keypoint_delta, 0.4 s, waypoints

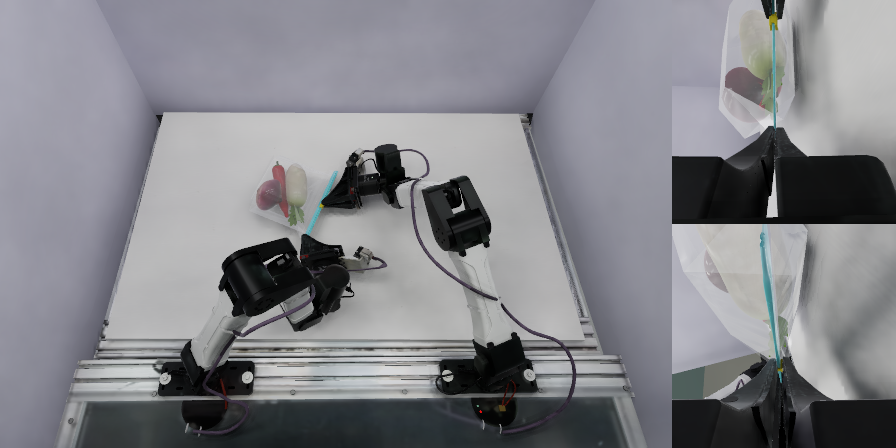R -23 924 607, -98 22 -1, 22 97 -10, 6. L -68 921 492, -9 14 99, 22 97 -11, 2. Camera 967, 0 86 50, 100 0 0

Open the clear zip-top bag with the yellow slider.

R530492565504513530502500531 L500500498499494501500503500
